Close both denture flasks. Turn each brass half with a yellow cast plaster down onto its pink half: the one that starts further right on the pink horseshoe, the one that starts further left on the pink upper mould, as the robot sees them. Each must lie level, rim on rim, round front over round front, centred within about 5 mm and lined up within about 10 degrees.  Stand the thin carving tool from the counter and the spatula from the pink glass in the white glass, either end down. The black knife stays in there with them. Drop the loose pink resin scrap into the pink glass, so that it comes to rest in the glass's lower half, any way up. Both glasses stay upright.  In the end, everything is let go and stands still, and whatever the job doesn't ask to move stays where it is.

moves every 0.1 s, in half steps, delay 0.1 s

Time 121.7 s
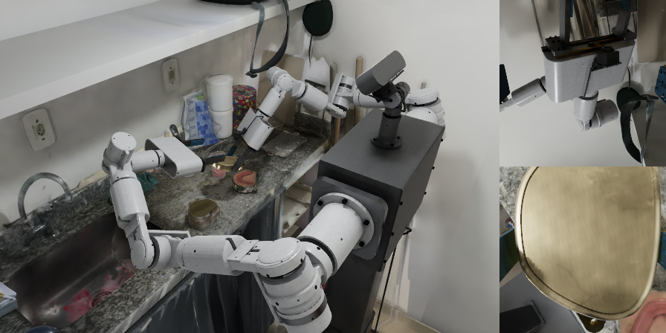C534 R478692541447582476476512596085e573660586 L466661518570526566434490574095e440658407

R520530546509552469490e459486464
R522522544509552471490e462484462
R526514539510550476490e466484463
R529508534511548480490e471486466
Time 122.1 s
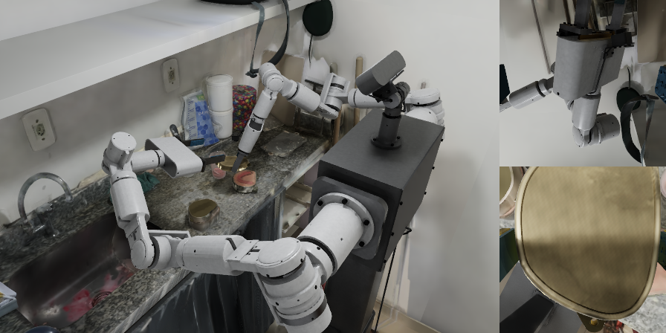C534 R482698551463593500518508598085e564657578 L466661518570526566434490574095e440658407

R528502527510542486490e476488470
R524498520509534490490e481492477
R519496515506526491490e484492480
R513498507503514495490e492494490
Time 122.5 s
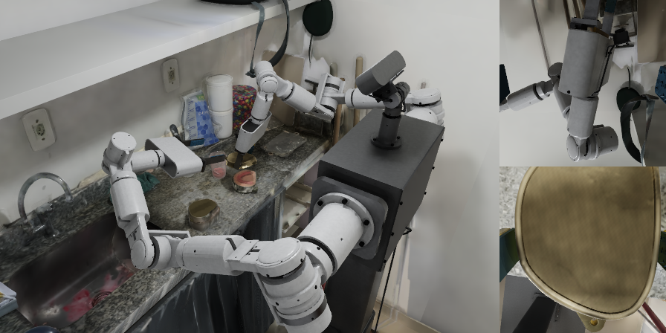C534 R488698557475596515547498588085e559654573 L466661518570526566434490574095e440658407

R505500503e497498497
hold
hold
hold
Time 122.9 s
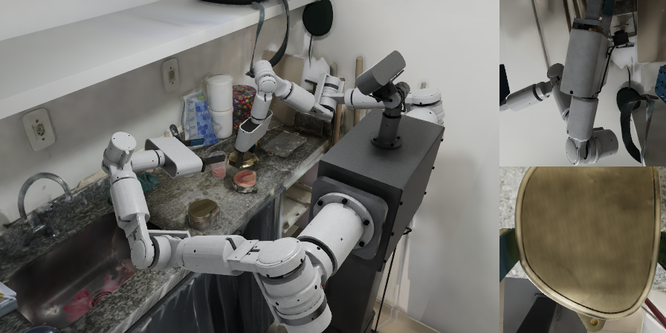C534 R489698558477596517551497586085e558654571 L466661518570526566434490574095e440658407

hold
R498500501500504500490e497500495
R493504503500518500490e493498488
R488508505500534502490e487496478
R485512511500544502490e482496471
R487516513501554502490e478494462
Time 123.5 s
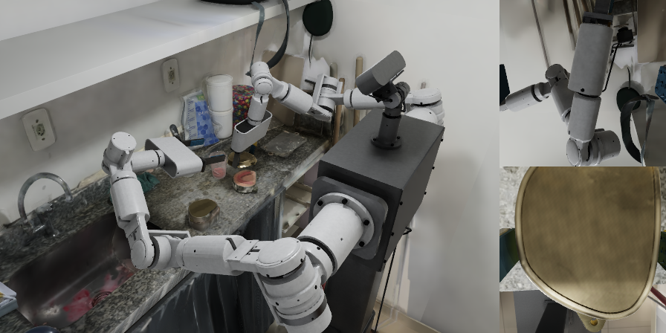C534 R487699559480596521566497575085e556653568 L466661518570526566434490574095e440658407

R489518512503562503490e476492455
R493518511506562501490e475490451
R500518508508562502490e477490449
R504516507511560505490e481492452
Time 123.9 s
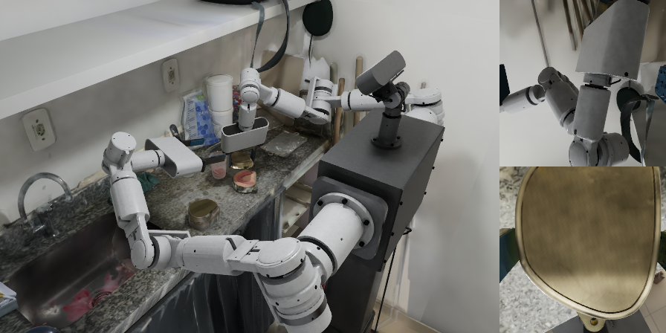C534 R485703562491595531593497537085e551652559 L466661518570526566434490574095e440658407

R506512508511552505490e483492457
R509512506512542503490e486492462
R510508502510530502490e490494471
R506504499506518501490e495498485
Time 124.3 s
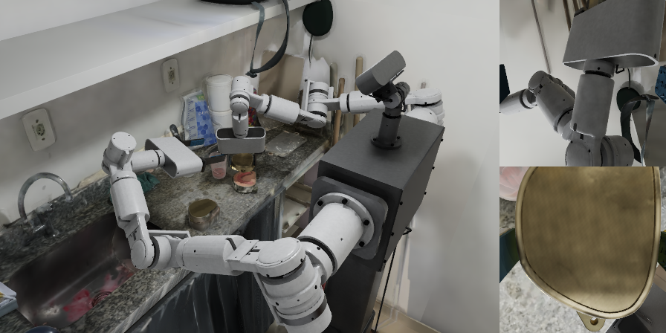C534 R487706563501592540600498501085e548650551 L466661518570526566434490574095e440658407

R504500501502506500490e497498493
hold
hold
hold
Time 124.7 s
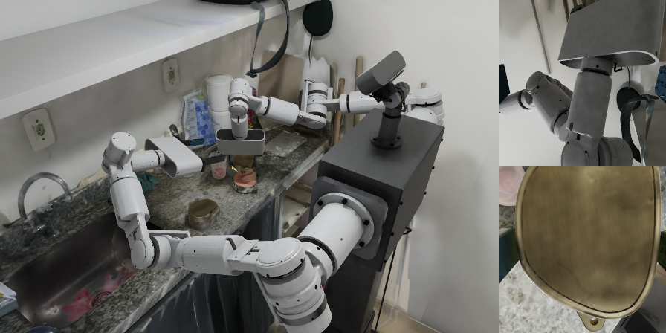C534 R487706563502591541600499497085e548650549 L466661518570526566434490574095e440658407

hold
R500534502500500498490e501512494
R500596502497500495490e505538489
R502604500495500495490e507542487
R504552499e504522493
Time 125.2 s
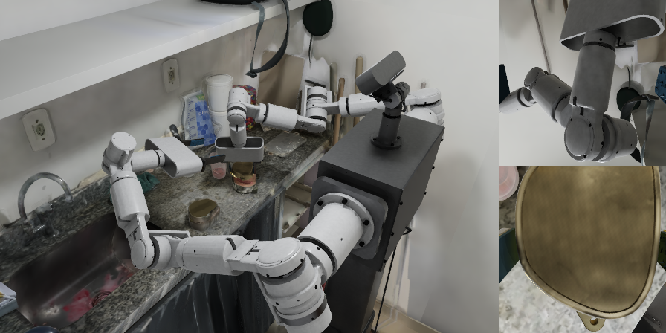C534 R487718564505591540600497496085e548653548 L466661518570526566434490574095e440658407

R502510499
hold
hold
hold
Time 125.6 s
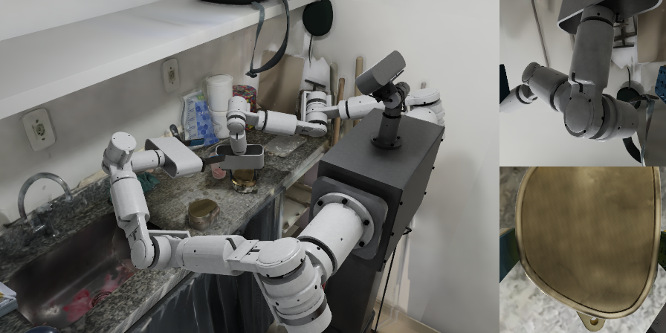C534 R488722563505592539600496496085e549657547 L466661518570526566434490574095e440658407

hold
R503502503e503506505
R511510507e509518514
R511512505e511520515
R505506505e506510510
hold
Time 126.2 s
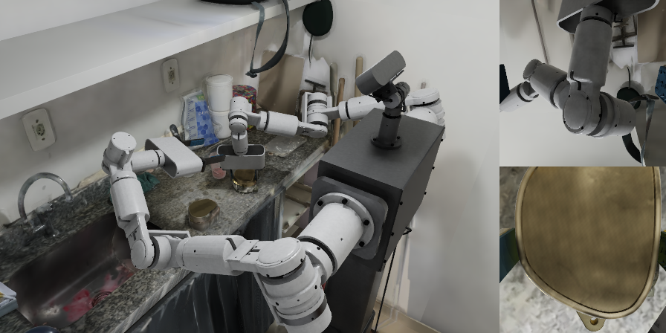C534 R488723564504592539600497497085e550658549 L466661518570526566434490574095e440658407

hold
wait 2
R500500500500498500514
R500500498500498500510
R500500500500500500507
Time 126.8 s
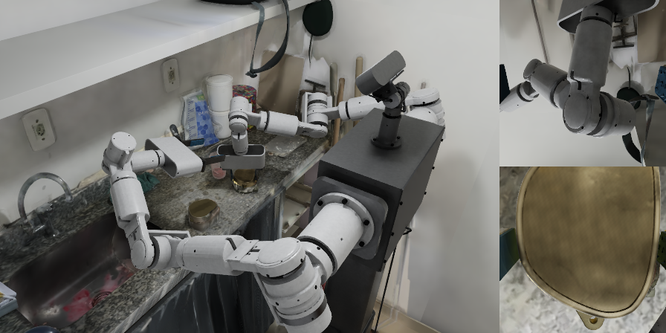C534 R488723564504592540600497497090e550658549 L466661518570526566434490574095e440658407

hold
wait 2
R499466494e498486501
R502392482e487450501
R509340471501498502500e484424500
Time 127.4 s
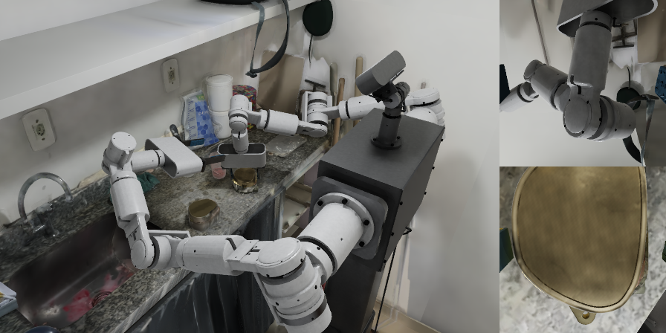C534 R490718564505592540600496496094e549656549 L466661518570526566434490574095e440658407

R510370474e488436499
R505446489e495472497
R499490498
hold
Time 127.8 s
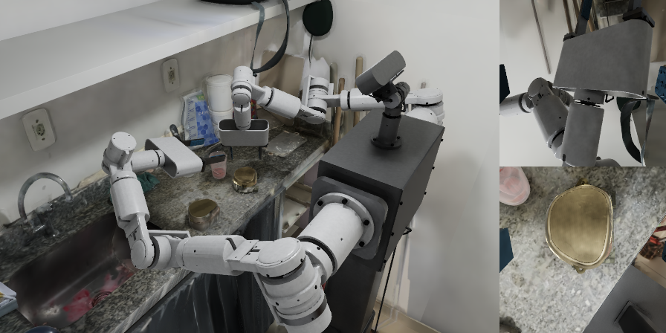C534 R490696560503591541600498497094e547645549 L466661518570526566434490574095e440658407

hold
hold
hold
hold
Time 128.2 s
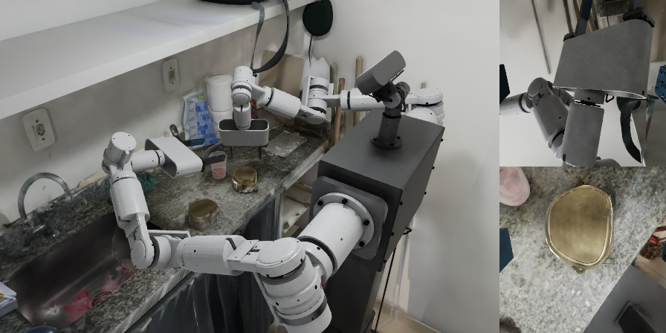C534 R490696560503591541600498497094e547645549 L466661518570526566434490574095e440658407

hold
hold
hold
hold
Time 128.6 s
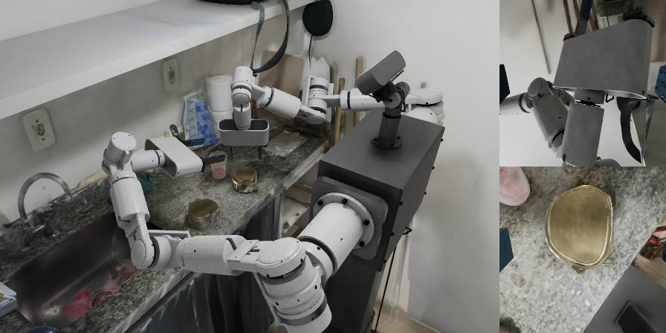C534 R490696560503591541600498497094e547645549 L466661518570526566434490574095e440658407

hold
hold
hold
hold
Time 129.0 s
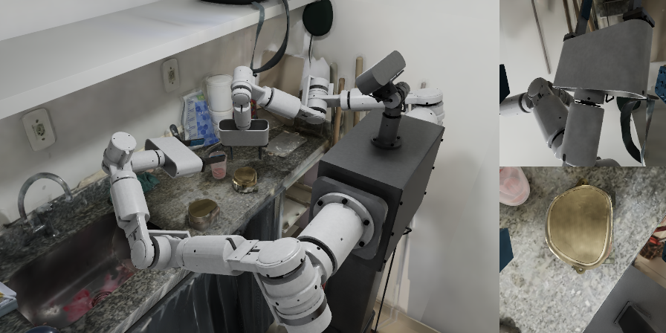C534 R490696560503591541600498497094e547645549 L466661518570526566434490574095e440658407

done
